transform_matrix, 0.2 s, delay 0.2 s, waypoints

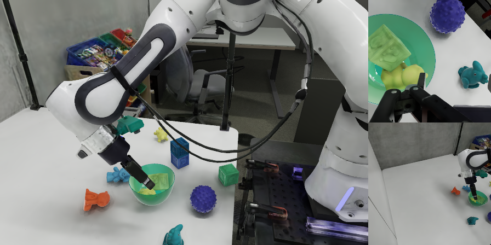R 506 44 149, -59 -8 -80, -58 73 35, 83. Camera 300 554 657, 17 -85 -50, -98 -19 0
matrix: -0.561 -0.582 -0.589 0.506 -0.674 0.734 -0.084 0.044 0.481 0.349 -0.804 0.149; gripper: 0.083

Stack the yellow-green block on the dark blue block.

matrix: -0.218 -0.909 -0.356 0.522 -0.968 0.249 -0.044 -0.026 0.129 0.335 -0.933 0.156; gripper: 0.082
